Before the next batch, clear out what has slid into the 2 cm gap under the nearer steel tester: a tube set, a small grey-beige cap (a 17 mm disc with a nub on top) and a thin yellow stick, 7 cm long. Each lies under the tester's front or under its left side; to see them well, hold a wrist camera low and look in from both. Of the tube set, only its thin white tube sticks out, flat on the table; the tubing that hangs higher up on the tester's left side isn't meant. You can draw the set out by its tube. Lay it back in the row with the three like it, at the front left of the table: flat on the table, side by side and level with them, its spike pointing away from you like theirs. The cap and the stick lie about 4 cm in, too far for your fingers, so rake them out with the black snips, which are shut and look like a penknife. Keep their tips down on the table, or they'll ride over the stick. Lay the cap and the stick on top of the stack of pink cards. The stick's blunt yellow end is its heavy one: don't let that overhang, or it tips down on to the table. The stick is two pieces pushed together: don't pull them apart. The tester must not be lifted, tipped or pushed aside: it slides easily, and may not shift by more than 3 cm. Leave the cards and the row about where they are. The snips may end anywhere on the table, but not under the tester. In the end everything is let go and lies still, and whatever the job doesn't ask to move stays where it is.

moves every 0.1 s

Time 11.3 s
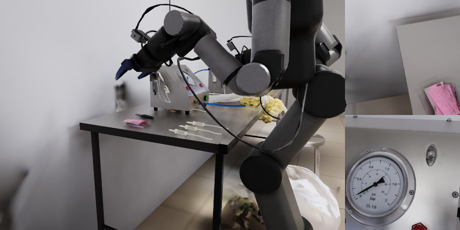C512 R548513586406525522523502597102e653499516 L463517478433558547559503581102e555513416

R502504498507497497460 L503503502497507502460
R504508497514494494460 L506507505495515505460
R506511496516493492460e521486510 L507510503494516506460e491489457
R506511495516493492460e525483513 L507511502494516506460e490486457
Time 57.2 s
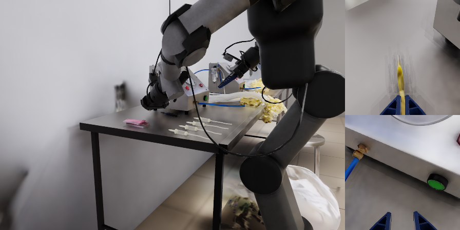C512 R560535574426567500501500600020e641427586 L474559546465554577591500542003e509487437

L501497502
L501497502
L500497502
hold
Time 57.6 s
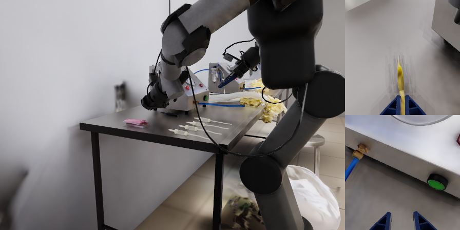C512 R560535574426567500501500600020e641427586 L474558547465554577591500541003e509486437

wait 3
L501498485500493499497
L502495470500486499497
L504498474500489498497
L505497475501489498497
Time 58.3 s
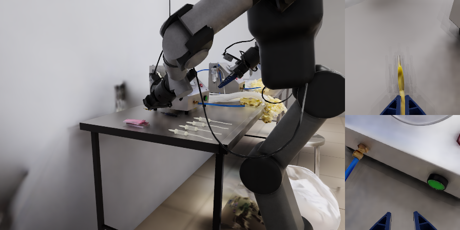C512 R560535574426567500501500600020e641427586 L475556537454554571584499555003e509489430

L503495468501485499497
L504498475500489499497
L504498475500489500497
L502495468500486500497
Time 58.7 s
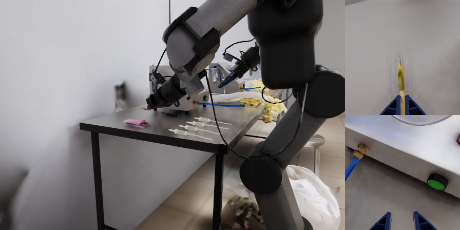C512 R560535574426567500501500600020e641427586 L475554526441554561572499570003e512492423

L505498474500489499497
L503496474500489500497
L503495468500486500497
L504497474500489500497
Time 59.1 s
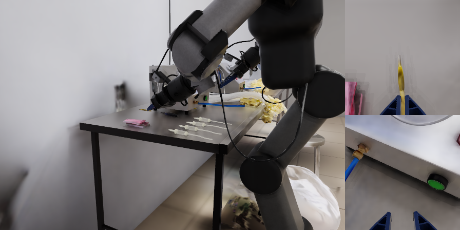C512 R560535574426567500501500600020e641427586 L477553514431554549558500581003e516495418

L504497475500489500497
L503496473500487500497
L505497476500489499497
L503498487500494500497
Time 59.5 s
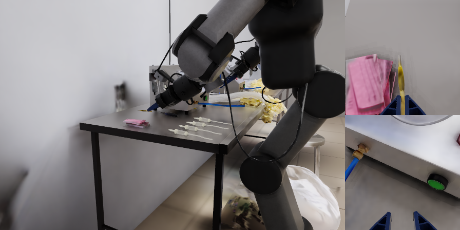C512 R560535574426567500501500600020e641427586 L478551504425554538546500589003e519497416

L502498489500495500497
L502498487500494500497
L502498488501494500497e509506496
L502499490501495500497e508506496
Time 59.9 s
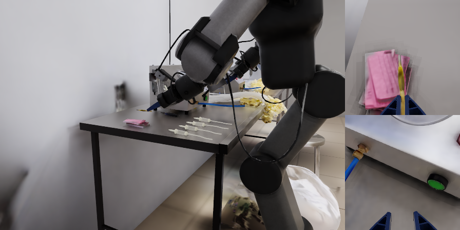C512 R560535574426567500501500600020e641427586 L478550499421553532538500593003e521499415

L502500492500496499497
L502499494500497500497
L501499494501497500497
L502500494
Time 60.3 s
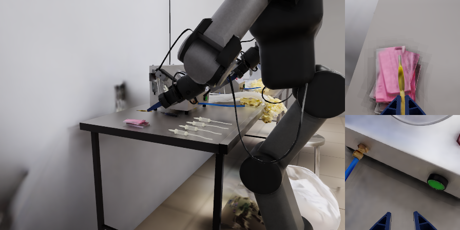C512 R560535574426567500501500600020e641427586 L478549496420553529534500594003e522500414

L501499494500497500497
L500499494
L501500498
hold
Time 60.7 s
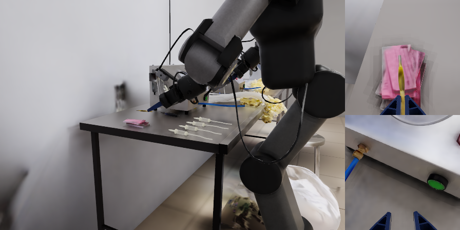C512 R560535574426567500501500600020e641427586 L479549495420553527532500595003e523500414

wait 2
L492507504
L485512508
L484512509
L492506506
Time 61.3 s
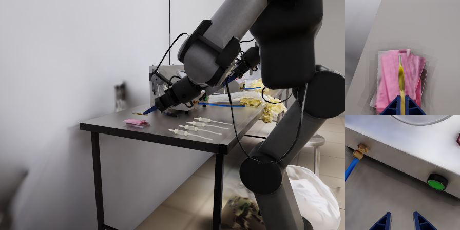C512 R560535574426567500501500600020e641427586 L474553497419553526531500595003e522500416

L494505504
L493507505
L492507504
L494505504
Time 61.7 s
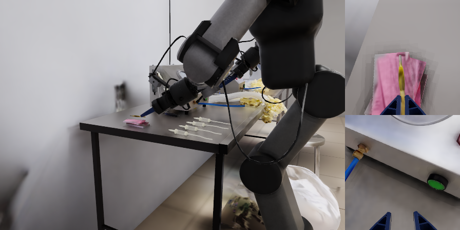C512 R560535574426567500501500600020e641427586 L472555498419553527531500595003e522500417

L496503503
L497503502
L496504502
L495505503
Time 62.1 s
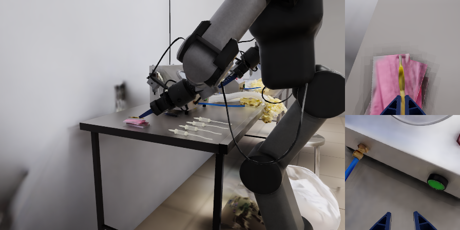C512 R560535574426567500501500600020e641427586 L470557499419553526531500595003e522500418

L496503503
L498502502
L498502502
L499502502500500500514
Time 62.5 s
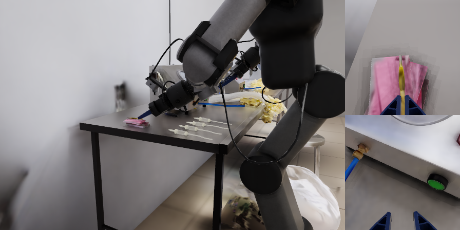C512 R560535574426567500501500600020e641427586 L469558499419553526531500595004e522500419

L500501501500500500510
L500500501500500500506
hold
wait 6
R490503489499501503506 L504493499
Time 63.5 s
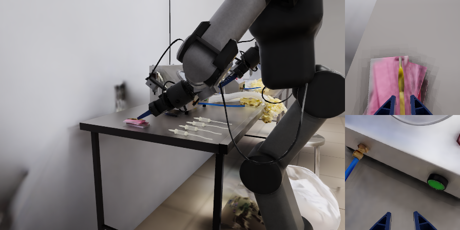C512 R559536574425566501501500600021e641429586 L469557499419553526531500595013e522500419

R480507478498503507506 L507486498
R475509470496503509500 L509483497
R485506479497502505500 L506490497
R485506481498503503500 L505493497500504498518
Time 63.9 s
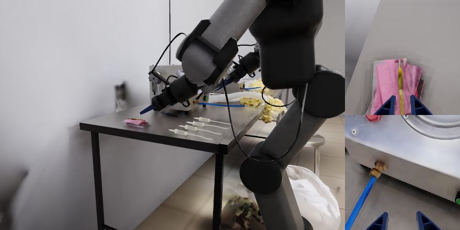C512 R552539566420560502505502600025e641442587 L472552499420553527533500595016e521499417

R480507477498504504500 L507492495499507497518
R476508469497503505500 L507490494499509497510
R484505480498502503500 L505495497499506498500
R484506480498503501500 L505495495499505499500
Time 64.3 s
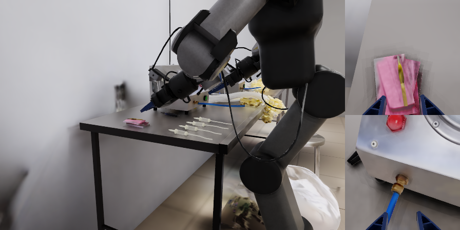C512 R545541557417556504509505600025e640454587 L474550497424556533541501591030e518496411

R479508477499504500500 L509493496499508498500
R474508470497504500500 L509492494499510497500
R483504481498503500500 L506495496499506498500
R482504482499504498500e485530491 L505495495499505498500
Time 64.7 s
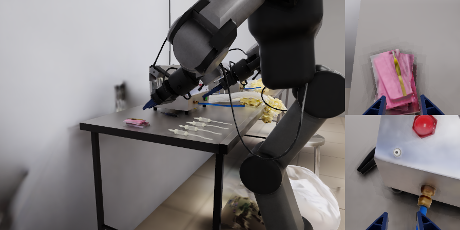C512 R537545549419558510516505599025e632469584 L477547495431560541551500586030e515490404

R478509480500506496500e476539486 L508493495499508497500
R470506473498507497500 L508491494499509498500
R480504483499504498500 L505493496499506499500
R479505484499505497500 L502497498
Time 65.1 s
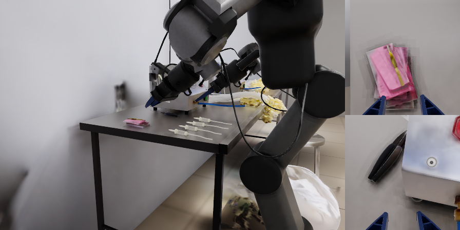C512 R529548542424563516525505597025e622482578 L479545493436562546559500581030e514485399

R477511486500508493500
R471506482499507495500
R479502488500505497500
R484503492500505498500
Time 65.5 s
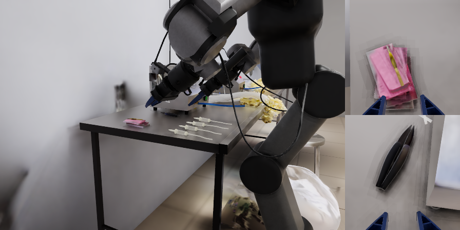C512 R521552537431568523534503594025e609491571 L479544493437562546559500581030e513485399

R485504493500505497500
R485504494500504497500
R487502495500503498500
R490502497500503498500
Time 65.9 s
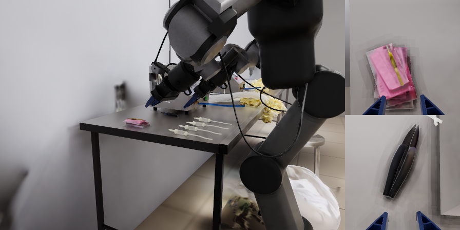C512 R516554535435571527540501592025e603495566 L480544493437562546559500581030e513485399

R492502497500503499500
R493501497
R494501497500502499500
R494501498
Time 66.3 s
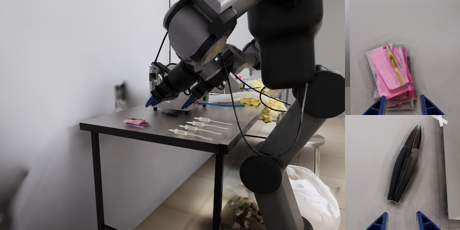C512 R514554534437572529542500591025e600496563 L480544493437562546559500580030e513485399

R494501497500502499500
R495501498
R496500498
hold
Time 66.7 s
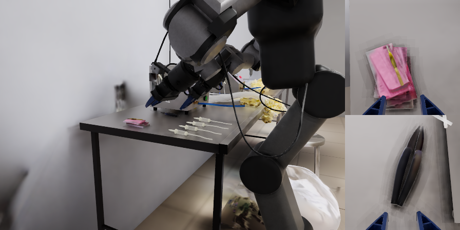C512 R512555533439573530544500590025e597497561 L480544493437562546559500580030e513485399

hold
hold
R491507502499503500500
R485514505499505500500
R488511505500504500500
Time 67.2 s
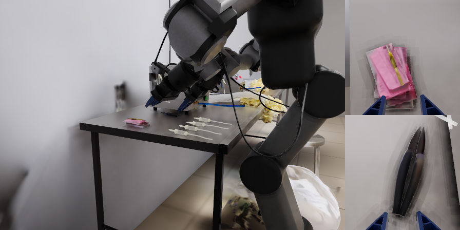C512 R509558534440573532547500588025e595498559 L480544493437562546559500580030e513485399

R491509505500504500500
R491510504500504500500
R493507504500503500500
R495506503500504500500
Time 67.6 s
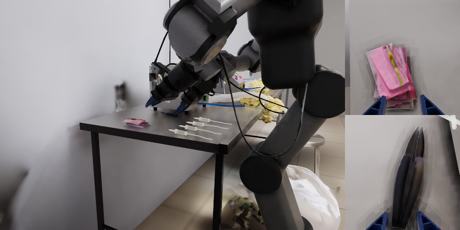C512 R506562536442573535552500586025e593498556 L480544493437562546559500580030e513485399

R495506503500506500500
R497504501500504500500
R498501501
R498501502
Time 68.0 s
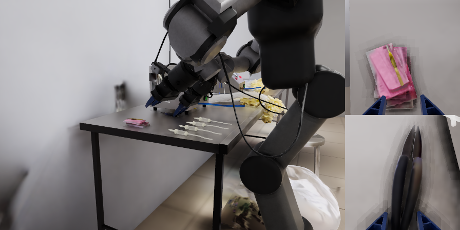C512 R505564537444574538555500583025e592499554 L480544493437562546559500580030e513485399

R498500501500500501475
R499500500500500501475
R500500500500500500483
R501501500500500500483
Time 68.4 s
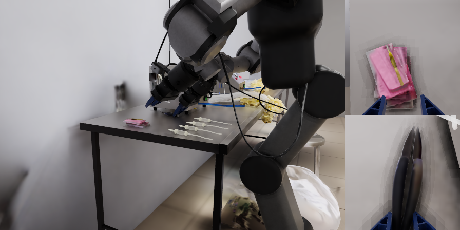C512 R504563537443573538555500583018e591499554 L480544493437562546559500580030e513485399

R501501500500500500483
R501495500
R501489500
R500492500
R498496501
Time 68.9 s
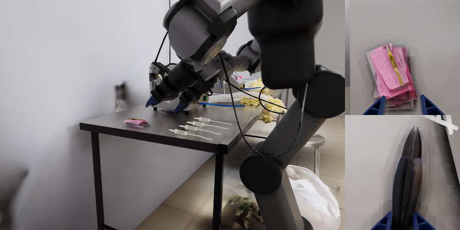C512 R505561536443573537555500583018e592499555 L480544493437562546559500580030e513485399

hold
hold
R509493495497493502490
R519487490493486505490
R530488489492485506490
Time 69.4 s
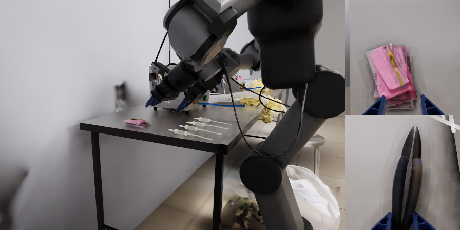C512 R509557534435572525544508589018e599496562 L480544493437562546559500580030e513485399

R534488489492486506490
R524493493495491504490
R525493496496493504490
R530490494494492505490
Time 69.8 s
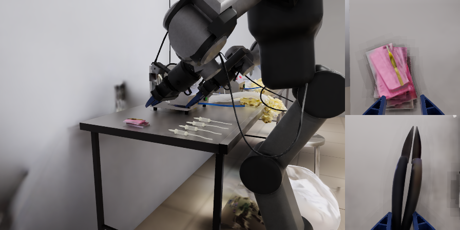C512 R519552531427567509529519594018e614490572 L480544493437562546559500580030e513485399

R535492496495492504490
R535492498496494504490
R537493499495495503490
R538495499495496503490
